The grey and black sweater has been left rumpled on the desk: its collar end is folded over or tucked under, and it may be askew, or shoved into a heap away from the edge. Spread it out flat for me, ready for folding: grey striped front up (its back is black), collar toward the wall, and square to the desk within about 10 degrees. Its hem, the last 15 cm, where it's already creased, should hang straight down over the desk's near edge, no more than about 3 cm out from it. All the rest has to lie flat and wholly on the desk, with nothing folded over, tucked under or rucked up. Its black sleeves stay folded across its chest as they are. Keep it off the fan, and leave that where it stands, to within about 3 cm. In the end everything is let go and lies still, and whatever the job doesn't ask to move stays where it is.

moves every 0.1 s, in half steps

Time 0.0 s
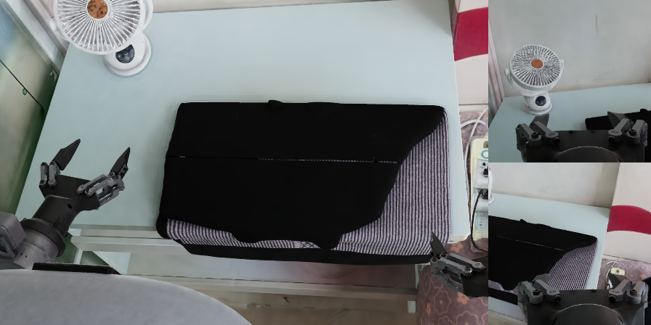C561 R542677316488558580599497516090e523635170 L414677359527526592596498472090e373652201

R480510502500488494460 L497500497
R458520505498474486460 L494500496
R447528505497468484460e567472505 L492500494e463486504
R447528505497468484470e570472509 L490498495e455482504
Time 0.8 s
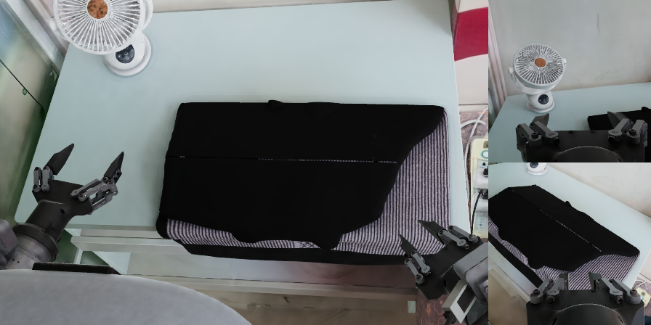C561 R524686318471565571582478553031e545629176 L411677357527526593596498472090e367649200

R447524505497468484500 L492498494e473484500
R447524505497468484500 L493500492
R447526505497468484500 L493500492
R447526505498470486500 L492500494
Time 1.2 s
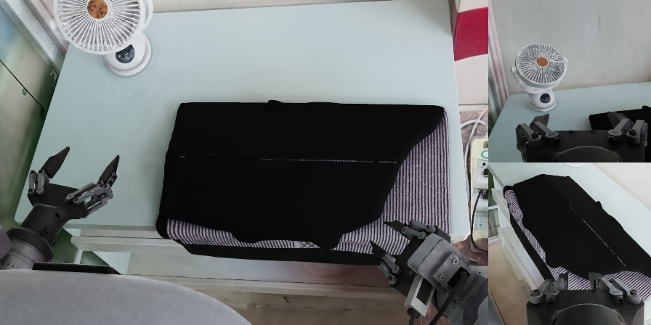C561 R514691320464570562564470570031e558628186 L410677356527526592596498472090e364647200

R447526505498470486500 L492498494
R447526505497468484500 L492498494
R449526504497468484500 L492498494
R449526506499468484500 L492498494
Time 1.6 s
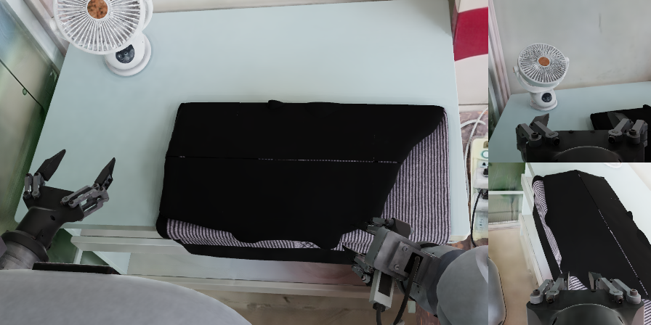C561 R504696321460575553543465583031e570628200 L408677355527526592596498472090e363645199

R469516502499482490500 L494498496
R473514500498484492500 L495500497
R469516502497480490500 L495498497
R470516506499480490500 L494500496
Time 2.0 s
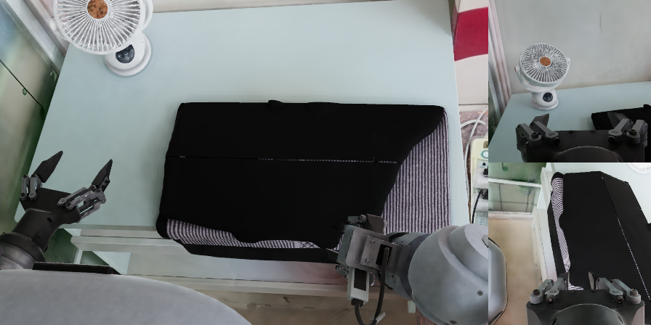C561 R497699322458578546529463588031e575630210 L407677354527526593596498472090e363644198

R482510502500490494500 L497500497
R487508500499492496500 L497500499
R485508501499490496500 L497498499
R486508502498490494500 L497498497
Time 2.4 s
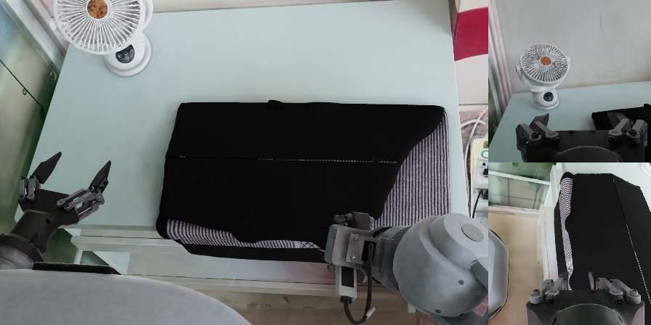C561 R494700322458580543521463590031e575632215 L407677354527526593596498472090e363644198

R487508500499492496500 L497498499
R488506502501494496500e490520509 L497498499
R489508499499494496500e488522508
R485506501499494498500 L497500499
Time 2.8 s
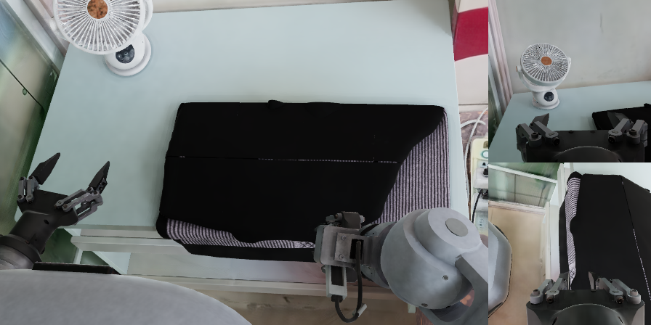C561 R492702322459581541516462591031e575636218 L406677354527526593596498472090e363643197

R490506503499494498500
R494504500
hold
hold
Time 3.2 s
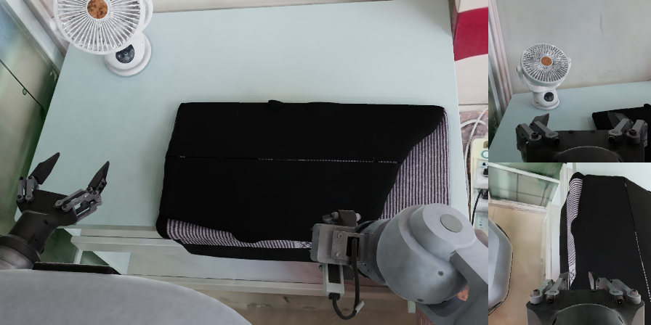C561 R491702323458582540514462592031e574637220 L406677354527526593596498472090e363643197

hold
R491520505
R483534514
R486526509
R490522509
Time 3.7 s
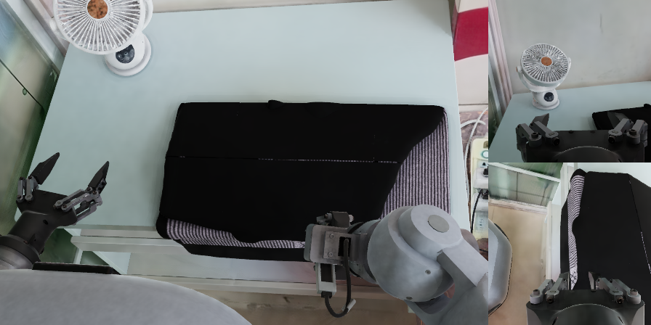C561 R489707324458582540514463592031e572641222 L406677354527526593596498472090e363643197

R490522509
R490522509e477530499
R494514506e478526497
R496512506
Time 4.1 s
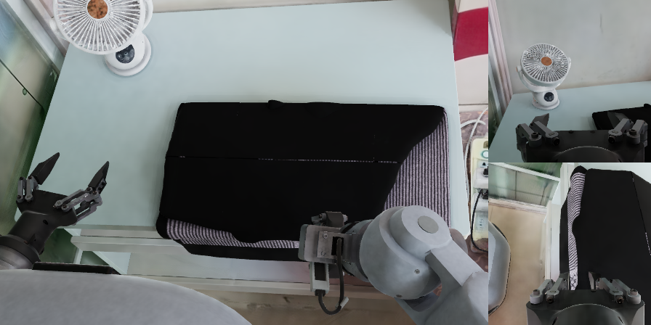C561 R487710326458582540514462592031e568646222 L406677354527526593596498472090e363643197

R497512505
R495512504
R495510504
R495510504
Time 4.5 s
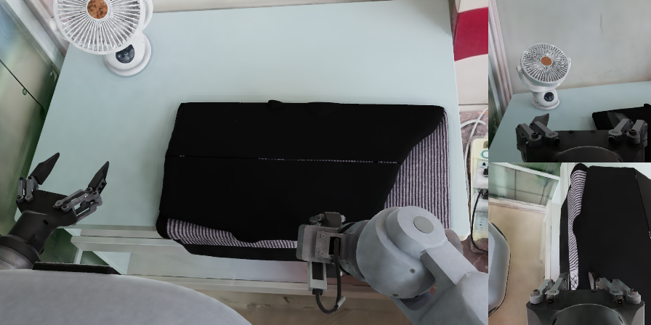C561 R486712327458582540514463592031e567647222 L406677354527526593596498472090e363643197

R496512506e482518495
R497508503e480518492
R500504500
R503504497
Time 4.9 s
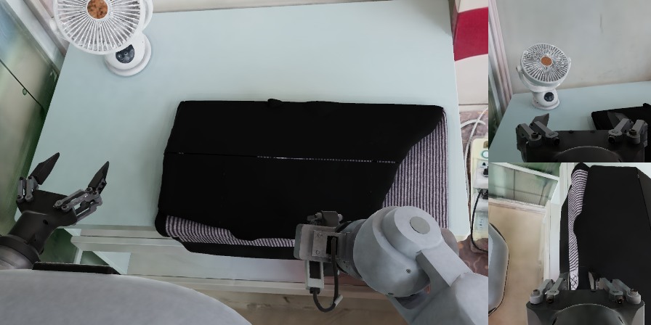C561 R485713328458582540513462592031e565650222 L406677354527526593596498472090e363643197

R503504497
R503504497
R503504497
R501504497
R502502499
hold
R502502499499500498469
R502502499499500498469
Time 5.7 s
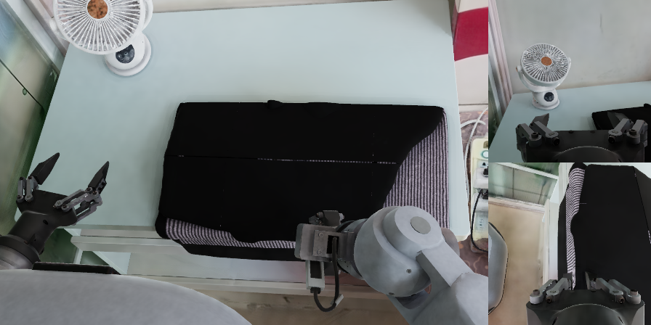C561 R486713328459582541514462591015e565650222 L406677354527526593596498472090e363643197

R499502496498498501480
R498504492498498501491
R498504492498500501491
R498502494498500501491
R496502495
R497502497
R497502497
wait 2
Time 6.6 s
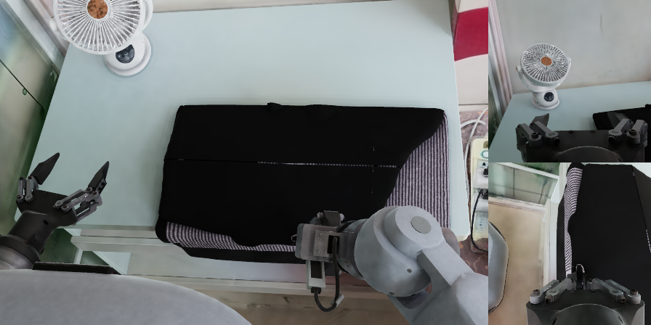C561 R486713328459582540514462592010e565649222 L406677354527526593596498472090e363643197

R499476496502500499491
R499450496
R499428504506498500491
R502416518513498500491
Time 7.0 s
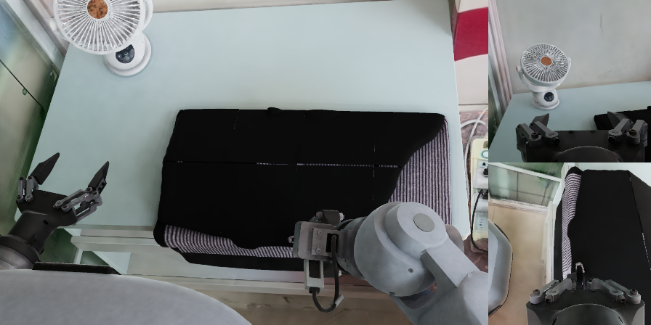C561 R486706325459582539513463592010e567647222 L406677354527526593596498472090e363643197

R502408525515500499491e496504499
R501406529515500499491e490512503
R498436526513502500491
R500466519508500499491
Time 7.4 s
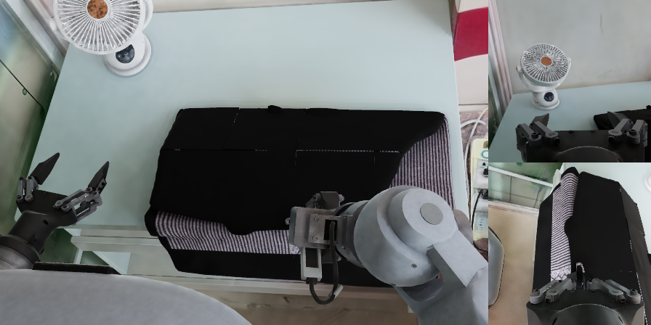C561 R486694327460581543512458590010e566648222 L406677354527526593596498472090e363643197

R498482513
R499484515506500500491
R500486513506500500491
R500486513507500502491
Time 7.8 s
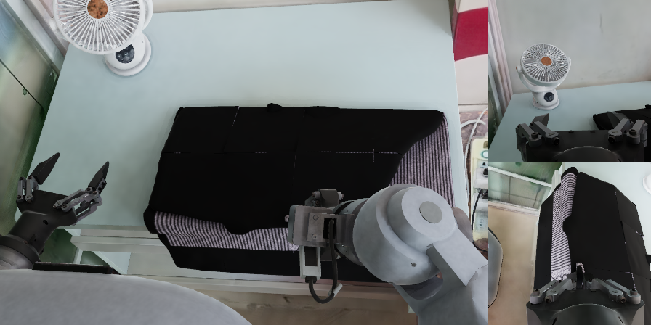C561 R486693328459580544512457590010e566648222 L406677354527526593596498472090e363643197

R501490508
R499494504
R499496504
R499498503
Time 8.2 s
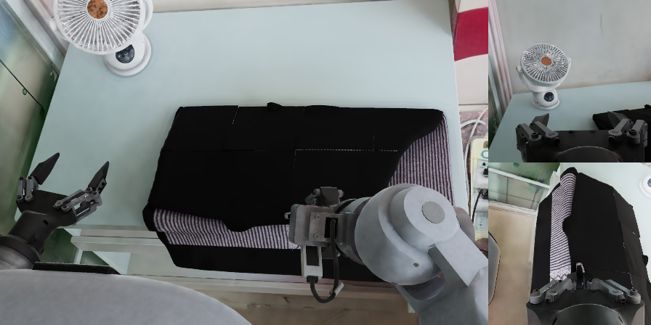C561 R486692329459579545512456589010e566648222 L406677354527526593596498472090e363643197

hold
hold
hold
hold
R500528494496500499491
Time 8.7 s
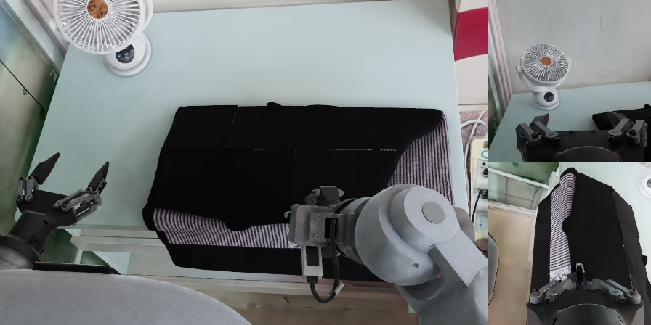C561 R486693329459579545512456589010e566648222 L406677354527526593596498472090e363643197

R498556488492500501491
R500552487492502501491
R501548491494502500491e476518485
R500546494e472522484
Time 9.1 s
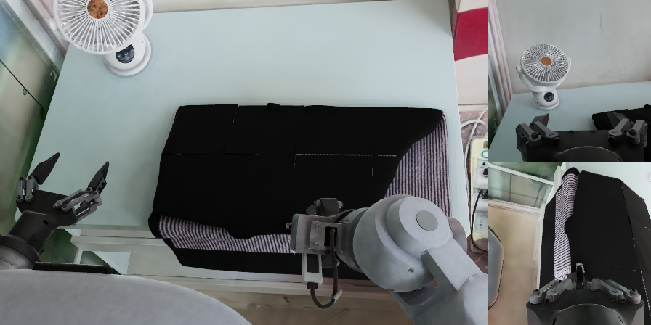C561 R486702328459581543513459590010e563650220 L406677354527526593596498472090e363643197

R499546492494500502491
R501530496
R501526497
R501524497497500499491
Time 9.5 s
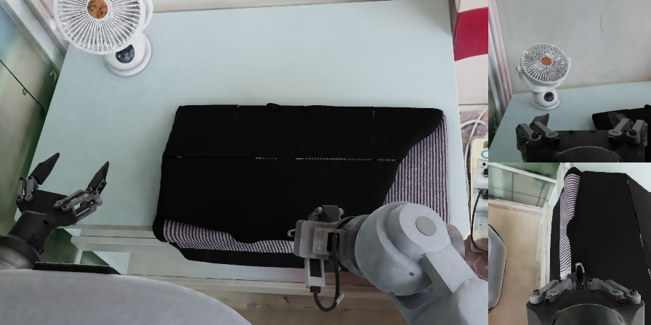C561 R486708327458581541513460591010e560652218 L406677354527526593596498472090e363643197

R501524496e482514495
R499520498e479516494
R499518498496500501491
R501518496
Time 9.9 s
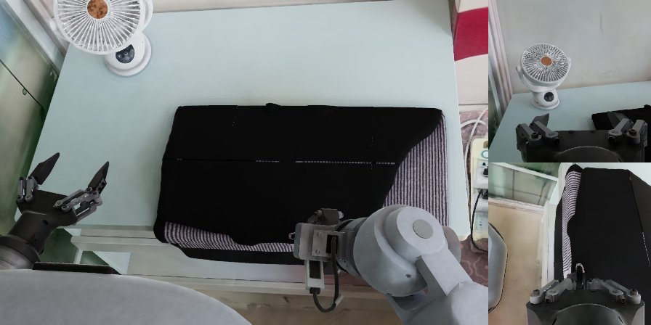C561 R486711328458581541513461591010e558654218 L406677354527526593596498472090e363643197

R501516496
R501516497
R501516497
R501512496
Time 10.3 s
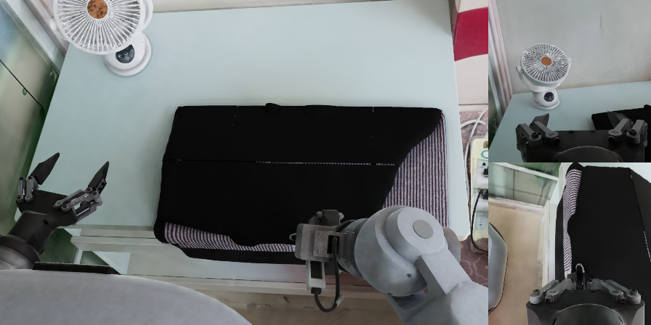C561 R486712328458581540513461591010e557655218 L406677354527526593596498472090e363643197

R501508496e491506497
R501508496e491506497
R503506495
R503506495
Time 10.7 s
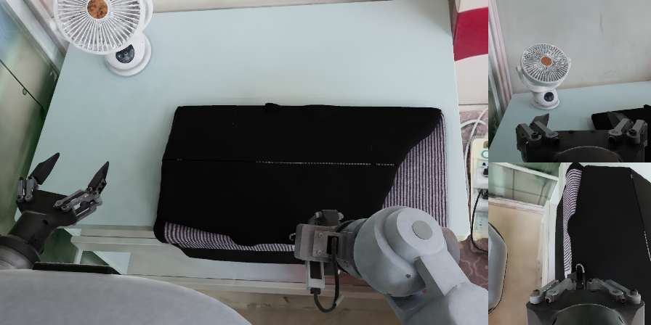C561 R485712328458581541513461591010e556655217 L406677354527526593596498472090e363643197

R503506495
R503506495
R501506496
R501504497
R501504497
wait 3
R501496497499500498517
R502492499499500498517
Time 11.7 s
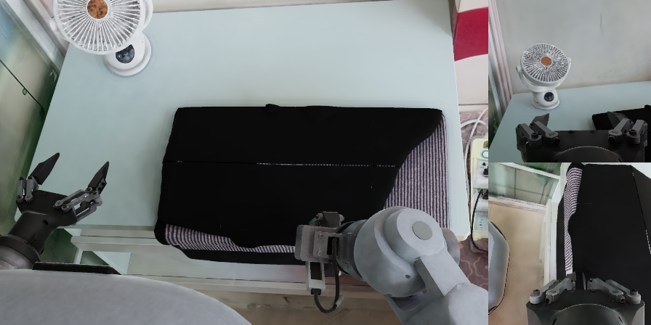C561 R486713327459582539513463592017e557655217 L406677354527526593596498472090e363643197

R506478500501494497514
R513464506506490494500
R524454509511484488500
R526448508513478487500
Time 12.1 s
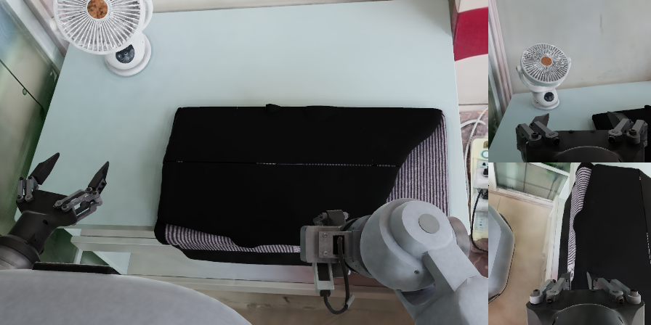C561 R490709325460584537502461592025e562651219 L406677354527526593596498472090e363643197

R536456513514476485500
R539466517515474482500
R539474517515472480500
R542478518515472480500
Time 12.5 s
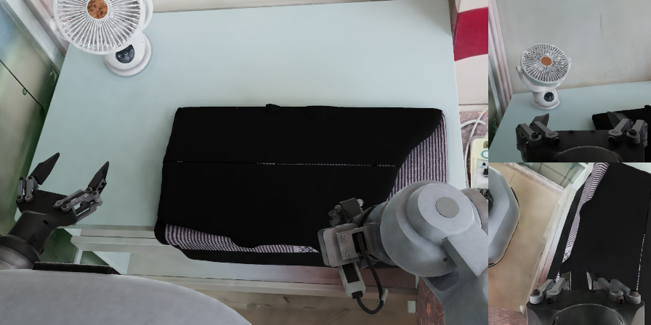C561 R498705326465586536479455587025e570644222 L406677354527526592596498472090e363643197

R542480518513472483500
R542482518513472483500
R542482520515474480500
R542482518515474480500
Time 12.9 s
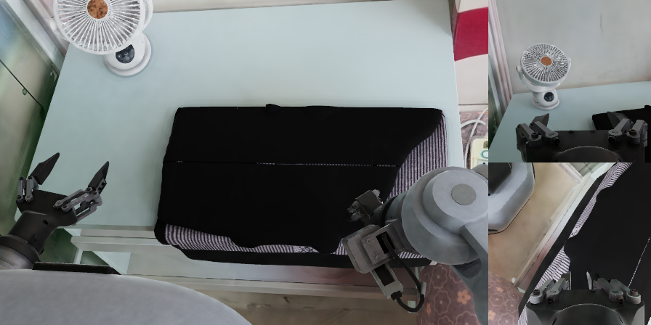C561 R508703328470588536456454577025e576636224 L406677354527526592596498472090e363643197

R539480517513472483500
R542482518513472483500
R524486515510484491500
R518486511508486491500
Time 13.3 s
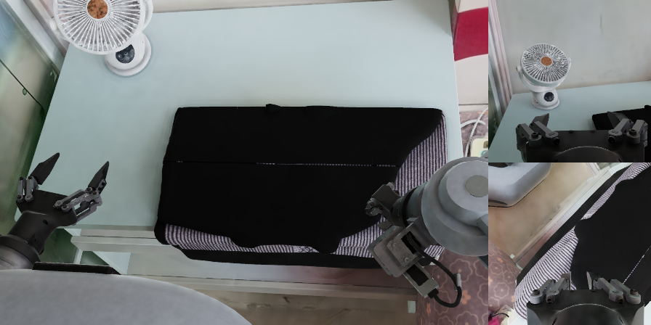C561 R515701329474589537439455566025e581628225 L406677354527526592596498472090e363643197

R518486511510482491500
R521486512510482491500
R511490507504490494500
R507490508505492496500
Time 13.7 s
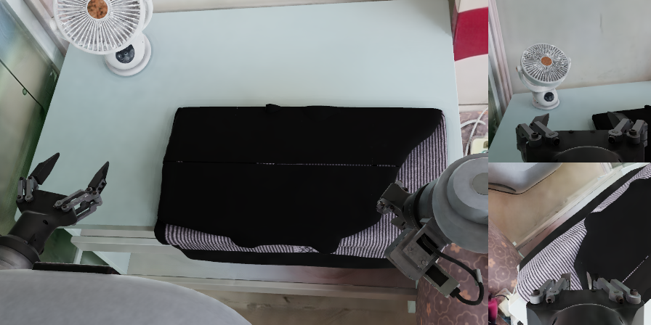C561 R519701330476590538431457558025e583624226 L406677354527526592596498472090e363643197

R507490508505490496500
R507490508505490496500
R505490509505492496500
R504490507505492496500
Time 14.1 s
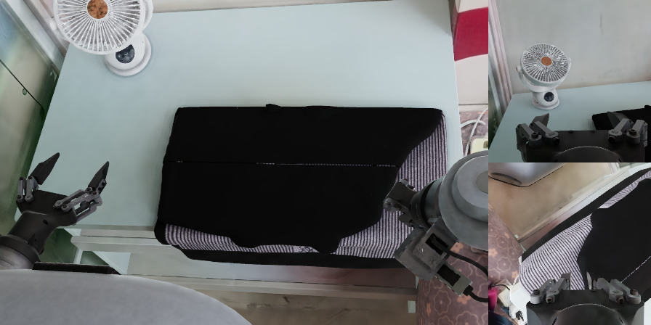C561 R522700331478590538426459553025e584621226 L406677354527526592596498472090e363643197

R504490507505492496500
R504490507505492496500
R498490507504494499500
R495492504
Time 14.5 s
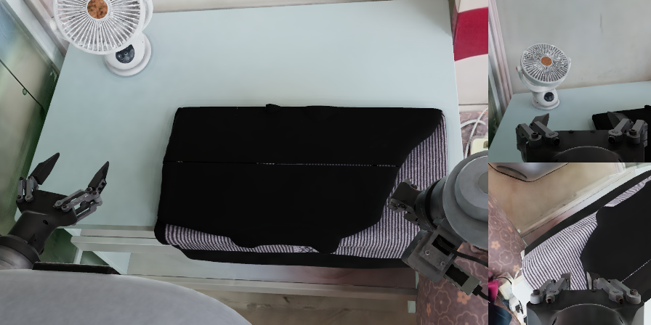C561 R524700331479590538423461550025e585620226 L406677354527526592596498472090e363643197

R493492504
R494492506
R492492507
R491492505
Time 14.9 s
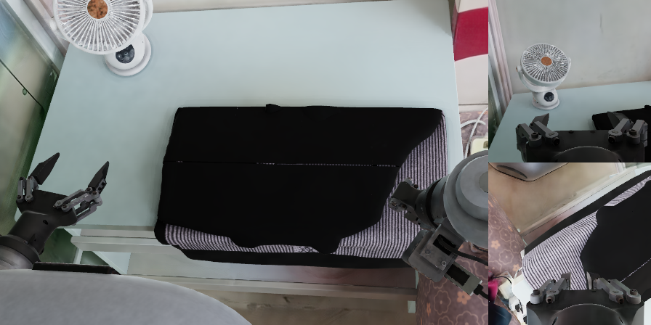C561 R524700331479590539423460549025e585619226 L406677354527526592596498472090e363643197

R493492504
R494494502
R496496501
hold
